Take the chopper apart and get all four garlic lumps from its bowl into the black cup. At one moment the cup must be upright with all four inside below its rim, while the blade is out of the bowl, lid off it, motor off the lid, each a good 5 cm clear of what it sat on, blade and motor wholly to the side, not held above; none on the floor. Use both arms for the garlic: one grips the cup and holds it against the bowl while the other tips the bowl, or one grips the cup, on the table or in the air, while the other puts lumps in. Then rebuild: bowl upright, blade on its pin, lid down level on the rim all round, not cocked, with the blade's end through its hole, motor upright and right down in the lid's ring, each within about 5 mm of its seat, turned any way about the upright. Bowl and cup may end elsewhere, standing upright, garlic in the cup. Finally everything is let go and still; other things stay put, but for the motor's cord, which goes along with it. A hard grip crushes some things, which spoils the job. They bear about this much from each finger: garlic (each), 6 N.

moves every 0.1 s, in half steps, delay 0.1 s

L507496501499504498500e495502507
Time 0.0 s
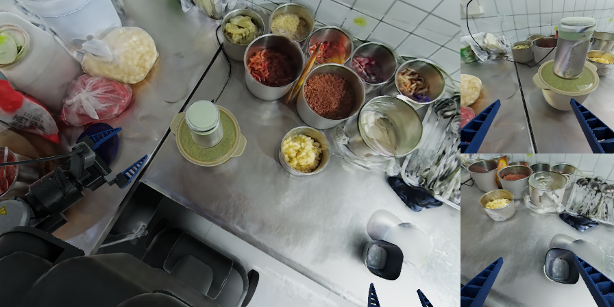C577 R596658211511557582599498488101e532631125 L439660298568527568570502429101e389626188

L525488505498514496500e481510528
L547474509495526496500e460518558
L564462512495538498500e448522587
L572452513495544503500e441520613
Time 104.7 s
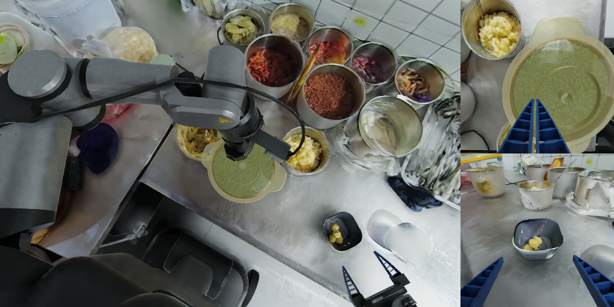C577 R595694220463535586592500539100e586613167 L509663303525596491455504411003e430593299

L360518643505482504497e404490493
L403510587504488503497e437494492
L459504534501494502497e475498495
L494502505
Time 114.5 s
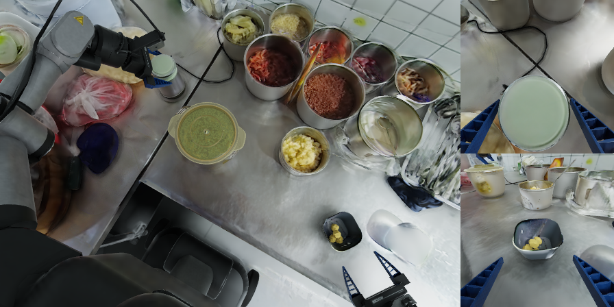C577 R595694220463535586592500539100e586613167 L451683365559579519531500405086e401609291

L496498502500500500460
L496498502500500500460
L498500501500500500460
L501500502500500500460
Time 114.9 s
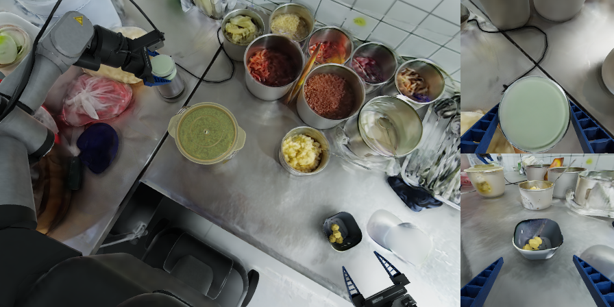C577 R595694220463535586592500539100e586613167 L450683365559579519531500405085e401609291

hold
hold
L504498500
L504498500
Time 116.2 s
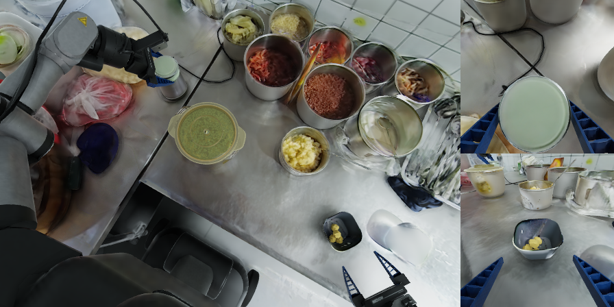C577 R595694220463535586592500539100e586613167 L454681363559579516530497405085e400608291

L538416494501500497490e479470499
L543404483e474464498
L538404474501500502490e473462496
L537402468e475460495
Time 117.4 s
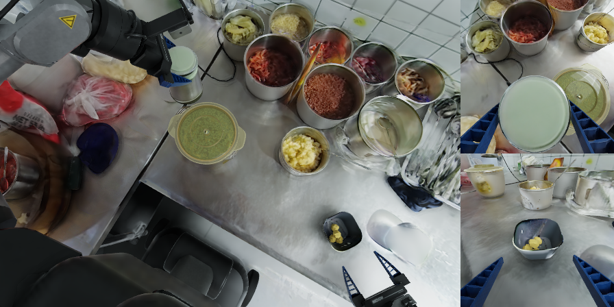C577 R595694220463535586592500539100e586613167 L474639340553583519532501405085e389590288

L495484503e494490496
L493488508
L494490510
L496490509
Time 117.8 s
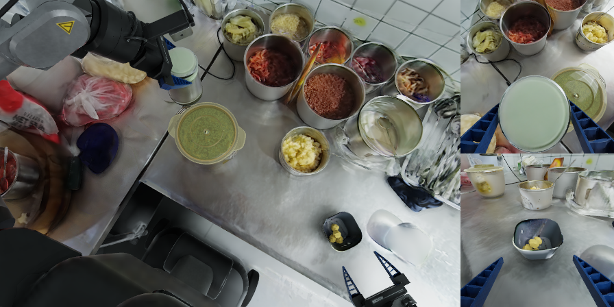C577 R595694220463535586592500539100e586613167 L474638339552583520533502405085e388589287

L496490509
L495492507
L495494507
L497494504
L499496503
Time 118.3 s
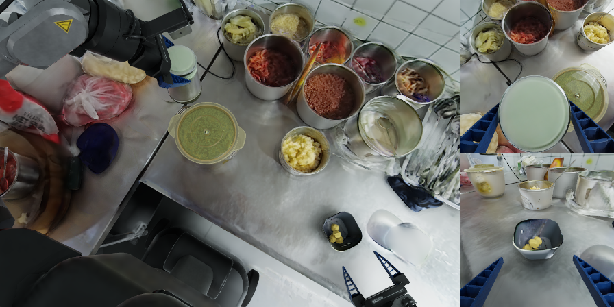C577 R595694220463535586592500539100e586613167 L474637340552583521533503406085e388589287

hold
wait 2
L510502488e501502502
L530510453495502503490e510508506
L554520412492506506490e520514512
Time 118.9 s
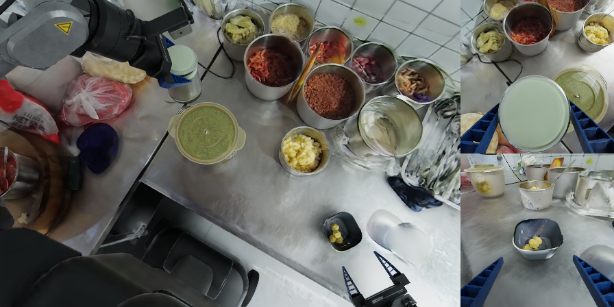C577 R595694220463535586592500539100e586613167 L475637337551584521534503406085e389589288

L569524384490508507490e530520519
L564520382492508506490e532520519
L548514401496506506490e529518517
L531508433500506504490e521512510
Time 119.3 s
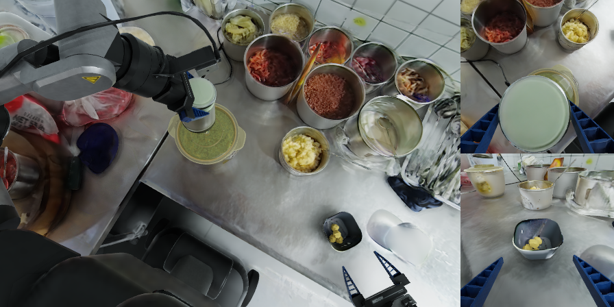C577 R595694220463535586592500539100e586613167 L487640316547587516532500405085e393592290

L513504469e509506504
L504504491
L503504496
L502504495
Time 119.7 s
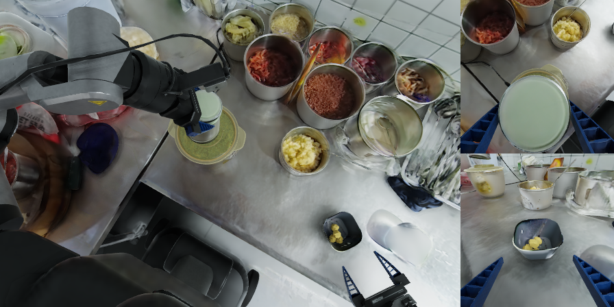C577 R595694220463535586592500539100e586613167 L488640312547587516530501405085e395592291

L502504495
L502506495
L503504496
L501504497
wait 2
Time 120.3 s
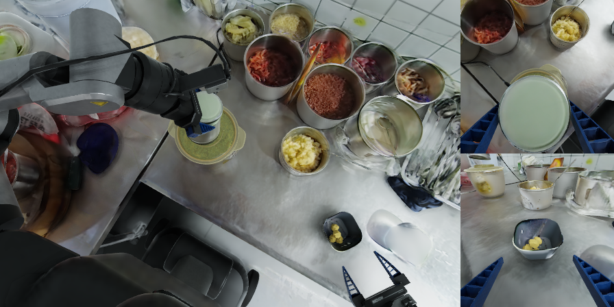C577 R595694220463535586592500539100e586613167 L489641312547587515530500405085e395593292

hold
L500508500
L500516500
L500520500
L501520497e491484496
L501518497e492480497
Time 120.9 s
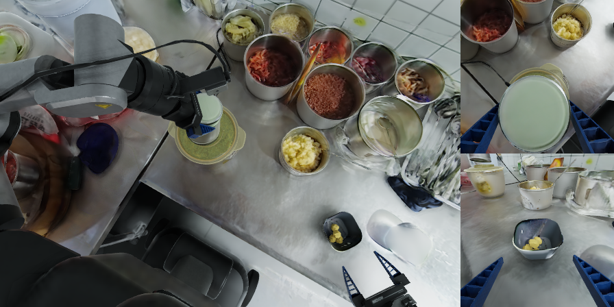C577 R595694220463535586592500539100e586613167 L489645311547587514530499405085e395593291

L494514505
L496506506
L501502506
L505500506
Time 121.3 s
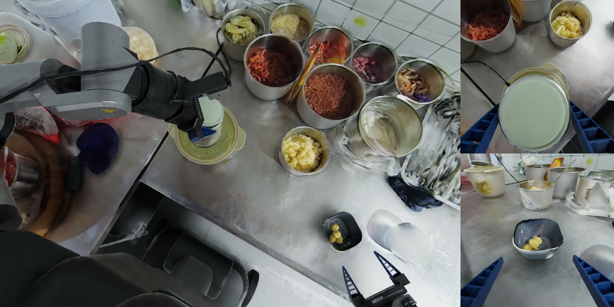C577 R595694220463535586592500539100e586613167 L489647312547587515530500405085e395592291

L512498505
L513498504
L509498504e504486503
L501500502502500495490e488482495
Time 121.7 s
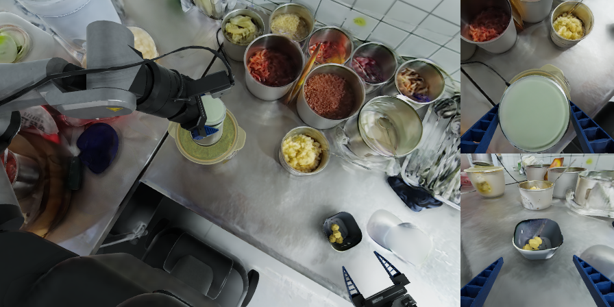C577 R595694220463535586592500539100e586613167 L491647312546587515530500405085e395592292

L494500501503500492490
L487502502
L488500504503498496490
L490498503504498494490
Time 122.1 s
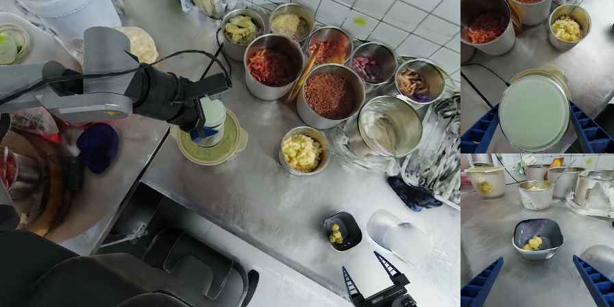C577 R595694220463535586592500539100e586613167 L490648312550585515530499404085e393591290

L490500503504498494490
L490500503
L490502503503500496490
L487504502503500496490
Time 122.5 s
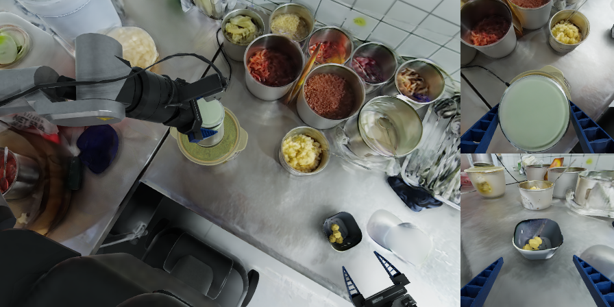C577 R595694220463535586592500539100e586613167 L490648311554582517530500404085e389590288

L487506502503498496490
L487506502
L485508501502500499490
L483508502501500497490
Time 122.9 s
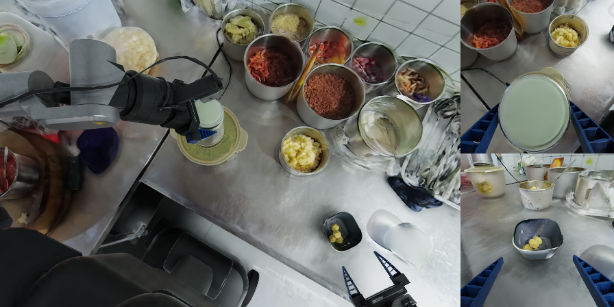C577 R595694220463535586592500539100e586613167 L489647311558580518530500404085e386589286

L482510500501498497490
L482512500
L485512501
L487512500
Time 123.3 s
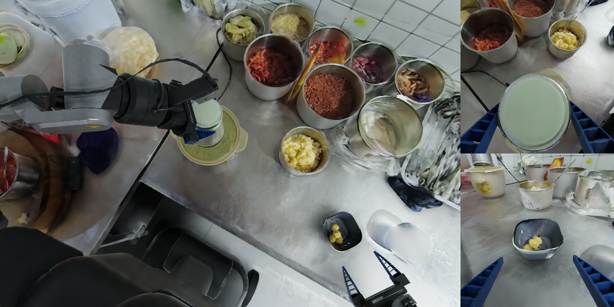C577 R595694220463535586592500539100e586613167 L489647311560578519530500405085e384588284

L487512500
L487512500
L487512500
L487512500
L487512500
L487510502
L487510502
L489510501
L489510501
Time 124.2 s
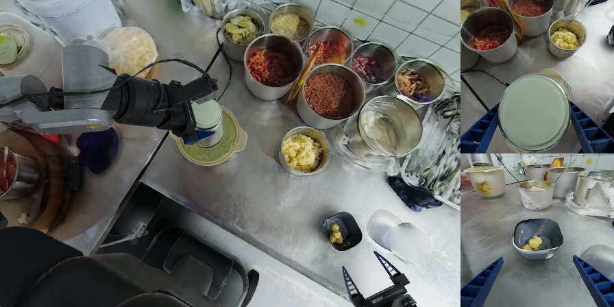C577 R595694220463535586592500539100e586613167 L488647311560578519530500405085e384587284

L490510503
L490510503
L490510503
L490510503
L490510503
L489510501
L489510501
L490508503
L490508503
L494504501499500507490
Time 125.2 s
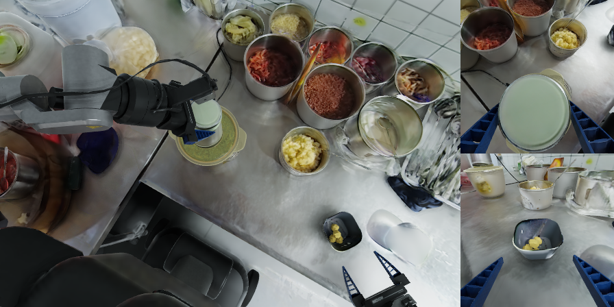C577 R595694220463535586592500539100e586613167 L488648311560578519530500405085e385588285

L500500500498500510490
L509494500497500511490
L514488497496500509490
L514488497
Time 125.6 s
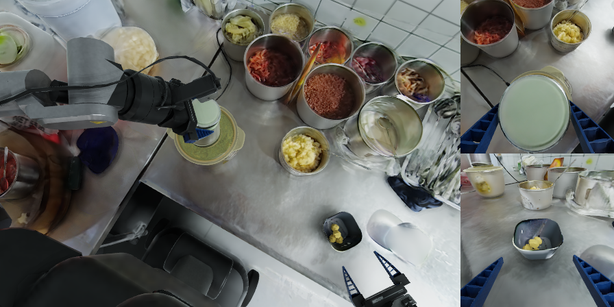C577 R595694220463535586592500539100e586613167 L487648311552584517531501405085e387588287

L514490497
L513490500
L512490501
L512490501
L512490501
L511490499
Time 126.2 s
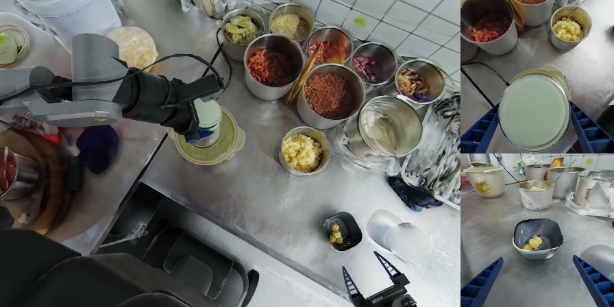C577 R595694220463535586592500539100e586613167 L488647311552584517531500405085e389589288

L506492499
L504496500
hold
hold
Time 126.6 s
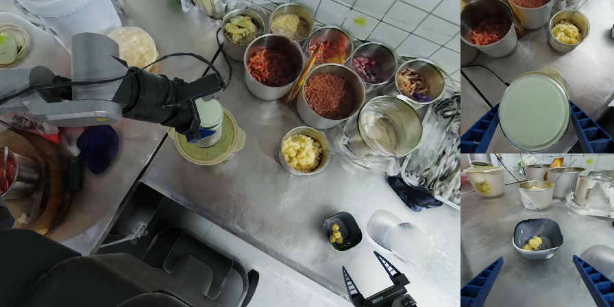C577 R595694220463535586592500539100e586613167 L489647311553583517530500405085e389589288

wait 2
L499500503
L500502504
L505502504
L508504503
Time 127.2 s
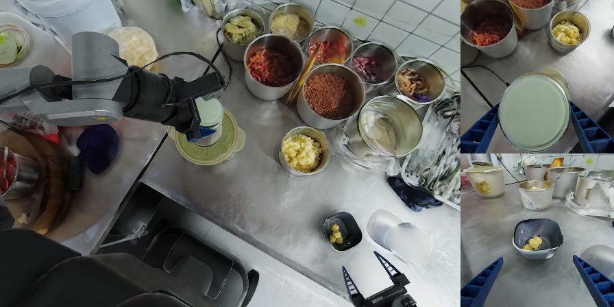C577 R595694220463535586592500539100e586613167 L489647312553583517530500405085e389589288

L502506499501500497490
L495506498502500495490
L490506498502498495490
L487506500502498495490
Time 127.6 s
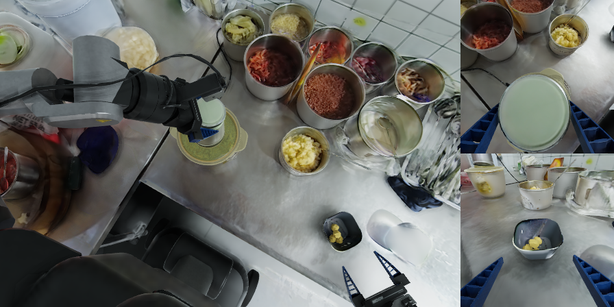C577 R595694220463535586592500539100e586613167 L490647312556581518530500405085e388590287

L487506500502500495490
L488506499502500495490
L491506500
L490504498502498499490
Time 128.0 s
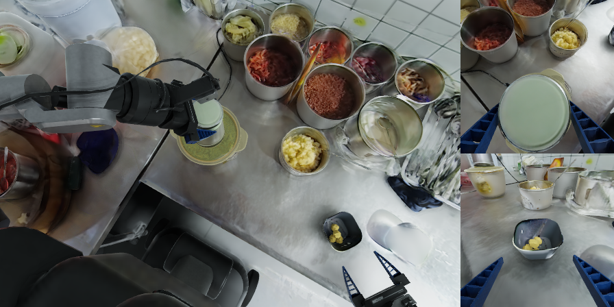C577 R595694220463535586592500539100e586613167 L489648311560578519530500405085e385588285

L488504499503498496490
L488504499
L487506500501500497490
L488506499503500496490
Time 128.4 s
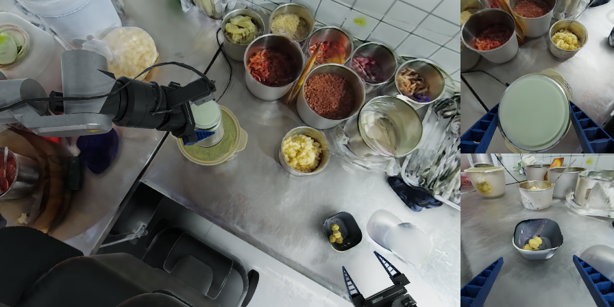C577 R595694220463535586592500539100e586613167 L488648311562576520530500405085e382587283

L487506500
L491504500
L491504500
L493504499
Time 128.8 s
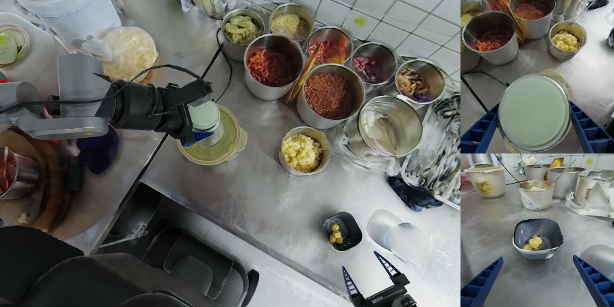C577 R595694220463535586592500539100e586613167 L487649311563575520530501405085e381586282

L494504501
L494504501
L494504501
L494504501
L494504501
L496504500
L496504500
L496504500
L498504501
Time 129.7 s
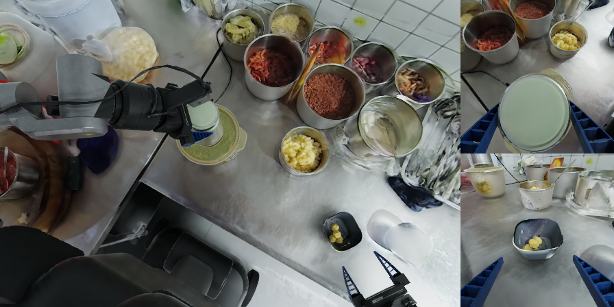C577 R595694220463535586592500539100e586613167 L487649311563575521530501405085e381586281

L498504501
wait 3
L498502501499500498516
L497502499499500498516
L497502499500500500514
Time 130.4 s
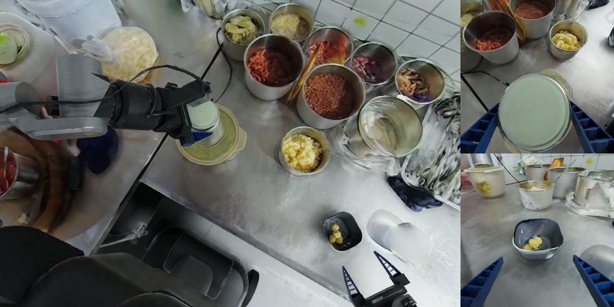C577 R595694220463535586592500539100e586613167 L486650311562575521531501405099e381586281

L505496497
L505494497
L505496497
L504496498
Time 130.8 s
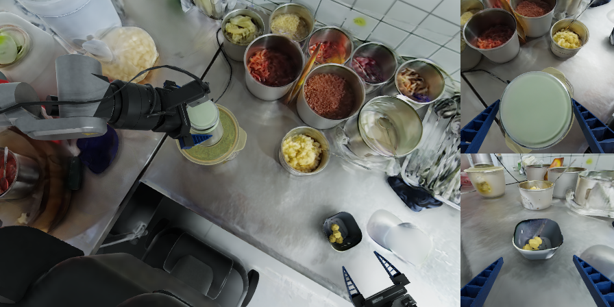C577 R595694220463535586592500539100e586613167 L486649311563575521530501405100e381585281

hold
hold
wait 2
L499496498e499492498
L492486493499502503500e497472495
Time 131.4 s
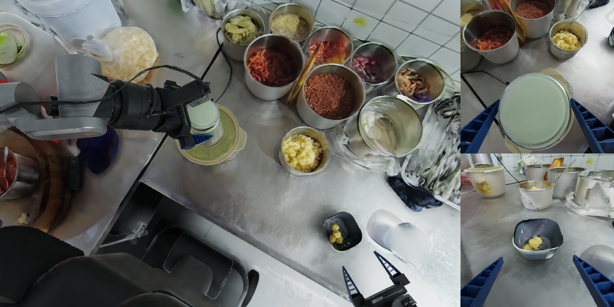C577 R595694220463535586592500539100e586613167 L487649311563575520530501405100e380583280

L482470491499504503500e493446486
L474454493499504503500e490428476
L470446495e490420467
L472440498e490422458
